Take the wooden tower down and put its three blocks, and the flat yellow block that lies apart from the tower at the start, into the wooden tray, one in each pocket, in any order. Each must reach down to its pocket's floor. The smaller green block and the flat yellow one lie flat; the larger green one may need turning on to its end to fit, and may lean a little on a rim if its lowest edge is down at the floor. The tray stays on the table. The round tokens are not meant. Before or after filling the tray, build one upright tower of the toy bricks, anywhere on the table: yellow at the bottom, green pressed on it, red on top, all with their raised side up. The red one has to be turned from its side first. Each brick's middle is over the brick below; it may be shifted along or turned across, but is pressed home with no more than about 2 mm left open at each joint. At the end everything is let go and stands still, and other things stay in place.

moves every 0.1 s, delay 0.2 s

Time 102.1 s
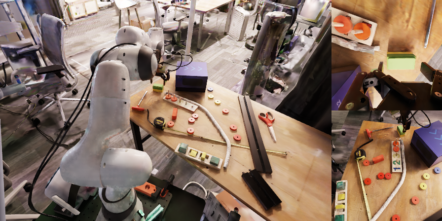C542 R488679510496600496406498533077e468579398

R529486439488544519500
R530503430487545520500
R528513426487546520500
R526514424487547520500
R525512423486547519500
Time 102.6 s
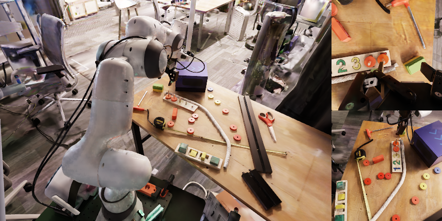C542 R500670490468594490436487576077e477570389

R524509423486547519500
R523508425487546519500
R523508428487546519500
R517511443489538515500
R511514457492531512500
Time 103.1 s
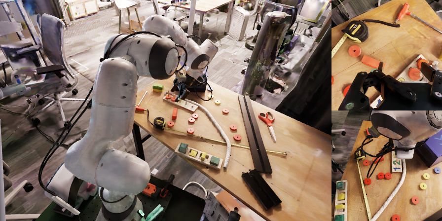C542 R512675463443582499488493599077e484563380

R503510477495520507500
R498506490497513503500
R497502499498508500500
R499500503499506499500
R500500503499506499500
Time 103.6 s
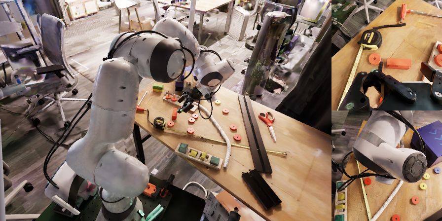C542 R514678451435576507510500600077e488560374

R500501503499506499500
R501502502499505498500
R502503501500503498500
R502502500
R502501500
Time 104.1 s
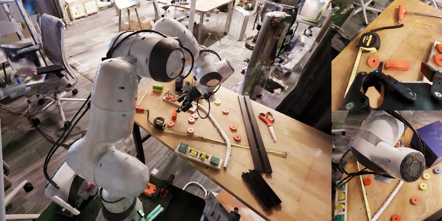C542 R514678452436576509514500599077e487560374

R502501500
hold
hold
hold
hold
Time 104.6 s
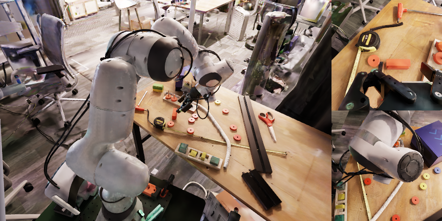C542 R514678452436576510515500599077e487560374

R495509501501500506500
R490516501502501511500
R491517501501500511500
R493522499501499512500
R496522499501498512500
R497519501502498512500
R499515504502498510500
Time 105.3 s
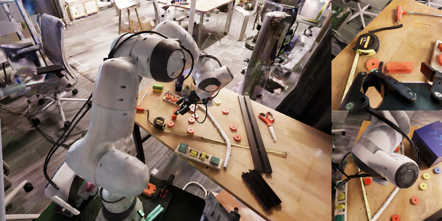C542 R511683451430571512518501598077e488562376

R501512505502498508500
R502510506502497506500
R501511505502497505500
R501511506502497505500
R501512505501498504500
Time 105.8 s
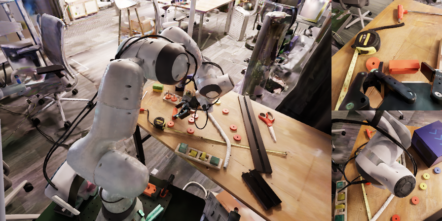C542 R510688451427567513518501598077e491566379

R502510505501498504500
R503507505502498504500
R503504506502498503500
R504503506502498503500
R504502506502498503500
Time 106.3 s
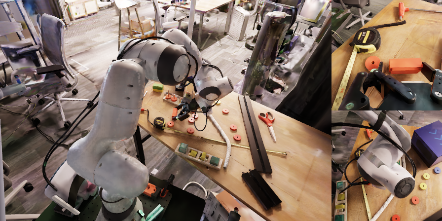C542 R510690451426566513518501598077e492567380

R503502506502498503500
R503503504501498503500
R502502502500498503500
hold
hold
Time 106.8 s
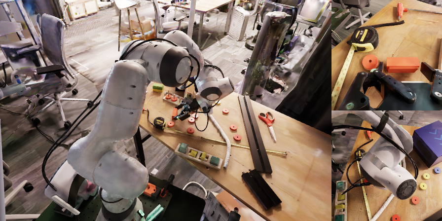C542 R510691452425565513517500599077e494569381

hold
R499498499
R499498498
R499499497
R499499497
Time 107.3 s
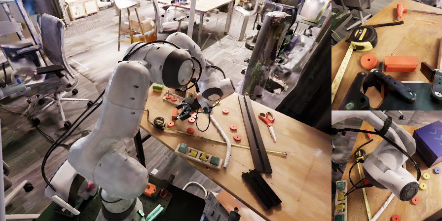C542 R511691453424563512516500599077e495571381

R499499497
R499499497
R499499497500500499460
R499499498500500499460
R499499498500500499460
R499499498500501499460
R499499498500501499460
R498499498500501500460
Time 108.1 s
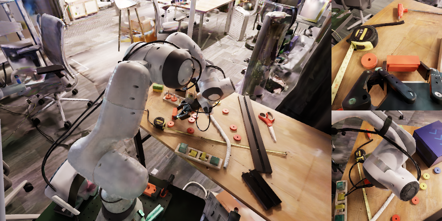C542 R511691453424564512516500599064e495570381

R499500499
hold
hold
hold
R501497501500500495490
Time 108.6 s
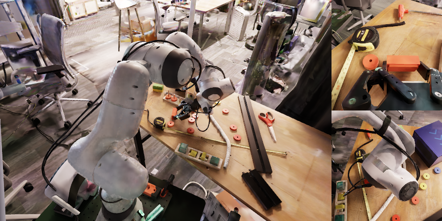C542 R510691452424563512516501599064e494569381

R502493502500499491490
R501491501500496479490
R501491499500494468490
R499490498500493460490
R496488497501493457490
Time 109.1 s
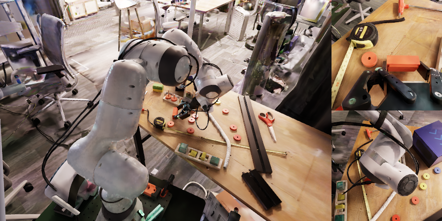C542 R513691453435575511513498599064e489565378

R496489494501493457490
R498490492501493457490
R502492491501493457490
R504493492501493458490
R505494494502493458490
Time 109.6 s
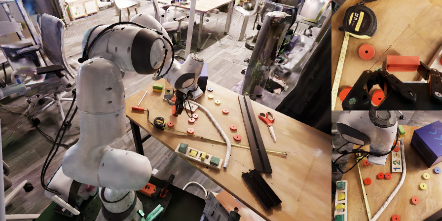C542 R513687454486599506500494600064e472553370

R506496496502494462490
R505497498502495471490
R507498500502495469490
R512498503502495465490
R515501505502495465490
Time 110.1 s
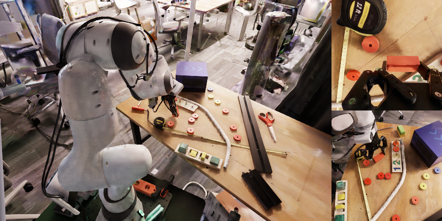C542 R513686452531595508488495599064e461550366

R515506508502495466490
R516513510501497475490
R519516512500499483490
R521512513500500489490
R522505516500499492490
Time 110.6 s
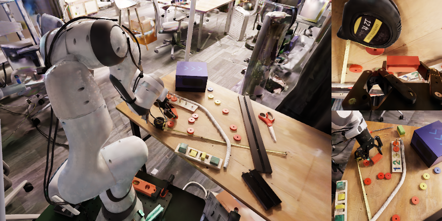C542 R512690450557581512482499598064e450552370

R521499517501499493490
R518499515501499494490
R516499514501499495490
R515499513500499495490
R515499513500499495490
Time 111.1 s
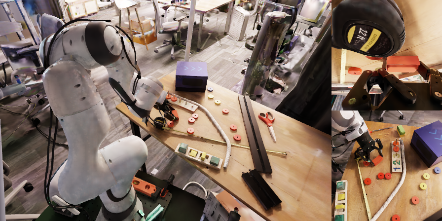C542 R514691450560579512482499598064e447555374

R515499513500499495490
R514499512500499495490
R511499509500499496490
R506499506
R502499502
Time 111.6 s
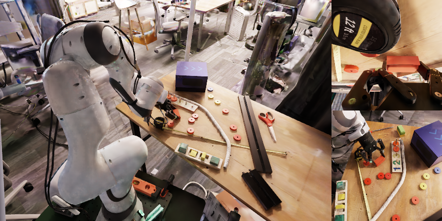C542 R517691453563577512481500598064e445557376

hold
R499500498
R498500497
R498500497
R498500497
R498500497
R498500497
R498500497
R498500497
R498500497500501501518
R499500497500501501518
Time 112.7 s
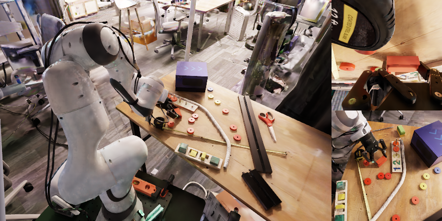C542 R518691454564576513481500598064e444558378

R499500497500500501518
R499499498500500501511
R499498500
R500497501
R500498502
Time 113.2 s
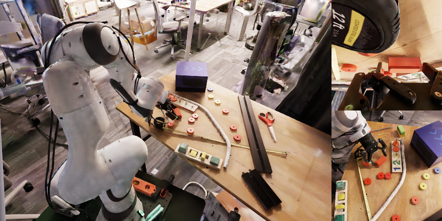C542 R518692453563577512481500598082e444558377

hold
hold
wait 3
R500499500497500510500
R500498500495500519500
R500497502494500528500
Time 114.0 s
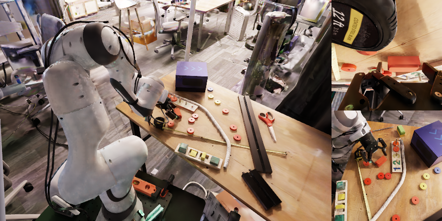C542 R517691453562577512481500598082e448556376

R501493504495500533500
R500494505496499534500
R497498504496499534500
R494504501494499533500
R490509501492500534500
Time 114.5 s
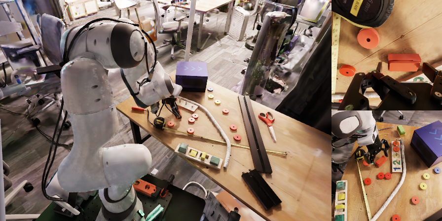C542 R519691454529596507481499598082e464553372

R489511502493500524500
R489511504495500515500
R489514505497500508500
R487516503497501505500
R488517502497501505500
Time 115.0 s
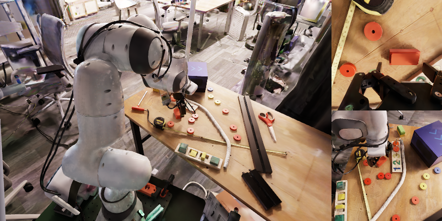C542 R519689453504600503480498598082e473552369

R493514502497501503500
R499510502
R502504502
R502500501
R501497500
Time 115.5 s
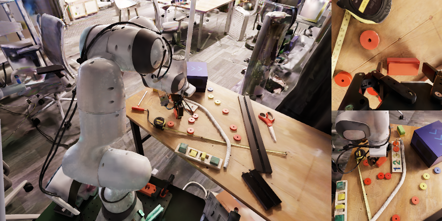C542 R516694454500600500481500598082e473554372

R501496498
R501497497
R500497497
R500497497
R500497497
R499497497
R499497497
R499498497
R498499497
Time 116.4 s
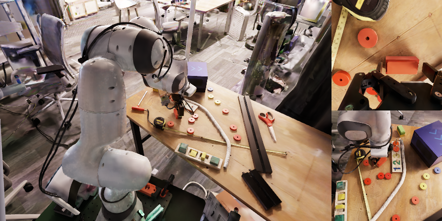C542 R517693454500600500481500598082e473555373

R498500497
R498500497
R499500499
R499500500
hold
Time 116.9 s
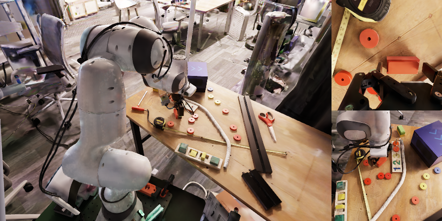C542 R516693454499600500481500598082e473554372

hold
hold
hold
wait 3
R501501500500500500460
R501501501500500500460
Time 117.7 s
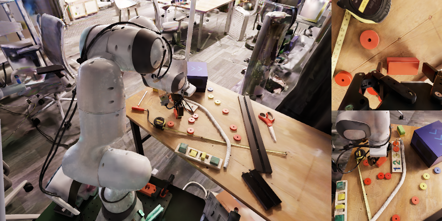C542 R516693454499600500481500598082e473554372

R501501501500500500460
R501501501500500500460
R501501501500500500460
R501501501500500500460
R501501501500500500460
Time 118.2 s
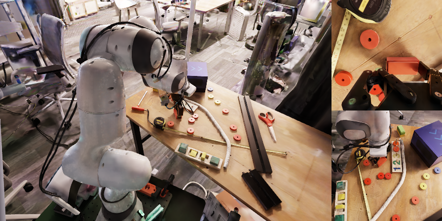C542 R516693454499600500481500598064e473554372

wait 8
R501489501
R501476501
R497455507500491500490
R492435512500482500490
R482434529499473500490
R471441544499467500490
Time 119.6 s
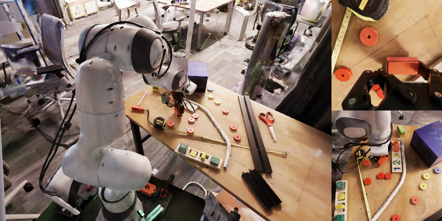C542 R517686456500600501475499597064e472553370

R463461558499464500490
R460480566498463500490
R461494571497463499490
R464502575497463499490
R466505578497463499490
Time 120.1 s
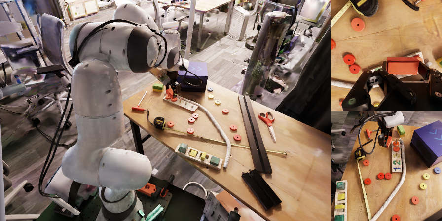C542 R504669475499600502437497577064e470553371

R467505580497463499490
R469506578497465499490
R470508575497467499490
R479515558498475499490
R487521543498482499490
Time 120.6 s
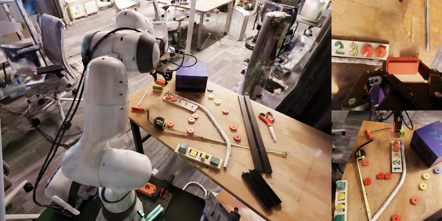C542 R491670501499600501409499541064e470565386

R495518526498490499490
R499511515498494499490
R500502508499497500490
R499497505
R499495503
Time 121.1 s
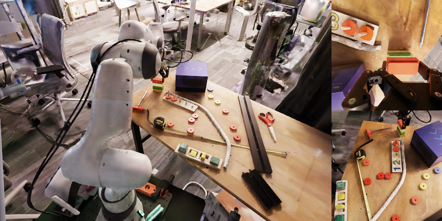C542 R488676511499600500404499527064e470575395

R498496502
R498498501
hold
R500502501
R501502500
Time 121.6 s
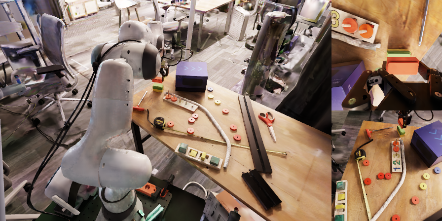C542 R487675512499600500403500526064e470576396

hold
hold
hold
hold
hold
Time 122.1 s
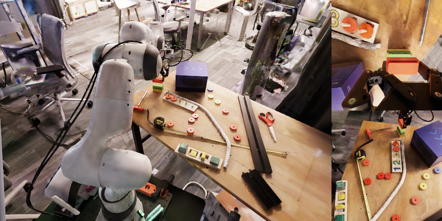C542 R488675512499600499403499526064e471577396

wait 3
R500504499
R500509499
R500509499
R500512499
R500513500
R501512501
R501512501
R501511502
R501510503
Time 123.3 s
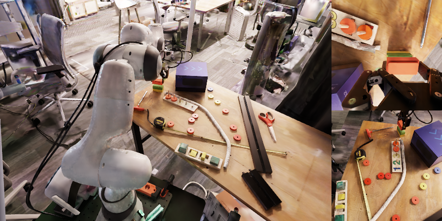C542 R488679511499600498403499526064e471578397

R501509504
R501508504
R501507504
R501505504
R501504504
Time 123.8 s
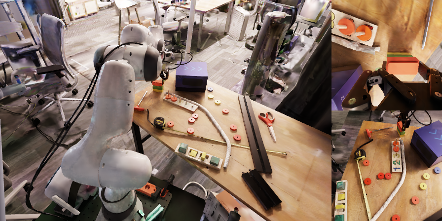C542 R487681511499600497403499526064e471579397

R501504503
R501504502
R501504500
R500502498
hold
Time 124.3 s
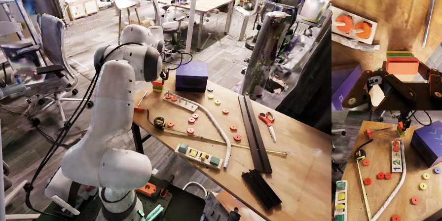C542 R488682512499600499403499526064e471579398

R501499498
R501498498
R501498498
R501498498
R500498498
R500498498
R500498498
R500498498
R500498499
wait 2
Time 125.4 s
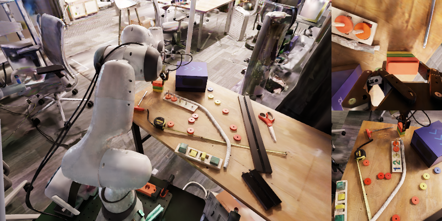C542 R488682511499600499404499527064e471579398

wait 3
R500502500
R500502500
R500503500
R500503501
R500503501
R500503502
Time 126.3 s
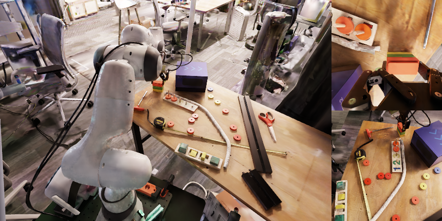C542 R488682511499600499404499527064e471579397

R500505502
R500507502
R500511502
R500515502
R500516501
R499518501
R499517500
R500517500
R500516500
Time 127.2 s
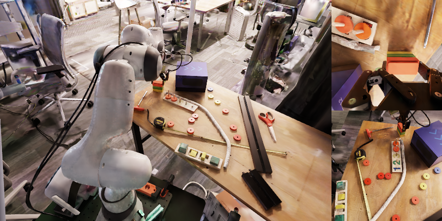C542 R488682512499600500404499527064e471579397

R500516500
R500513500
R500509500
R500506500
R500504500
R500504500
R500504500
R500504500
R500504500
R500504500
R500504500
R500504500
R500504500
R500504500
R500504500
R500502500
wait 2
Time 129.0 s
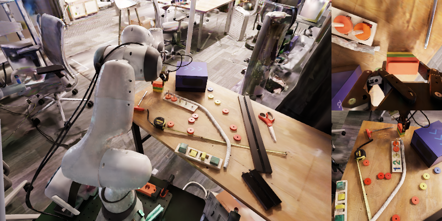C542 R488683511499600500404499527064e471579398

R500501501499500500514
R500501501499500500513
R500501501499500500513
R500498502500500500506
R499491505
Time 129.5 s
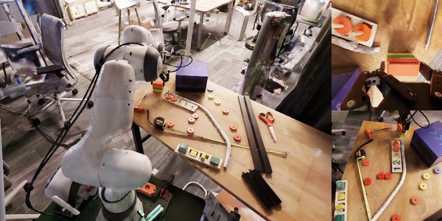C542 R488686510499600498404500527077e471579398

R499487506
R499488504
R499493501
R499497498
R500499496
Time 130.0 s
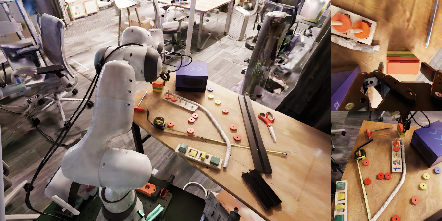C542 R488684512500600500404500526076e471580398

R500499496
R500487497
R500475497
R500458497
R500445498
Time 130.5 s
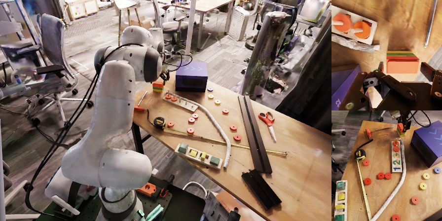C542 R488682512499600499404500526076e471579398

R499447499
R499453499
R499472499
R499489500
hold
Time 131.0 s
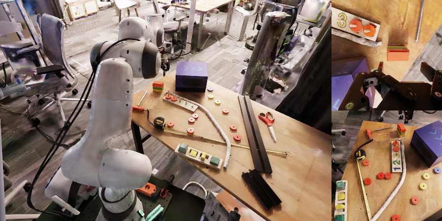C542 R488663511500600499404500527076e470574394

R499504501
R499504501
R499504502
R499504502
R499504502
R499503502
R499501502
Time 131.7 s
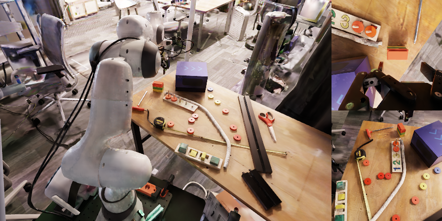C542 R488663511500600499404500527076e470573394

R499500503
R499499503
R499499503
R499499503
R499499503
R499500502
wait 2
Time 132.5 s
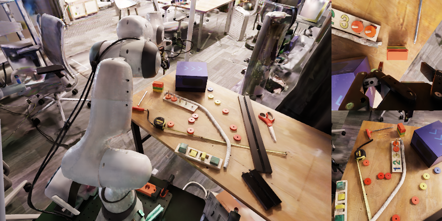C542 R488663511500600499404500527076e470574394

hold
hold
hold
hold
hold
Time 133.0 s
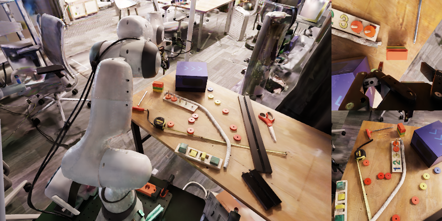C542 R488663511499600499404500527076e470574394

hold
hold
hold
hold
hold
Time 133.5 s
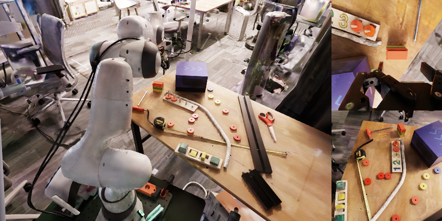C542 R488663512499600499404500527076e470574394

hold
hold
hold
hold
hold
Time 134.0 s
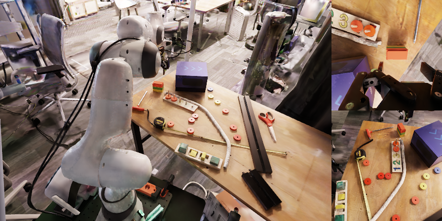C542 R488663512499600499404500527076e470574394

done
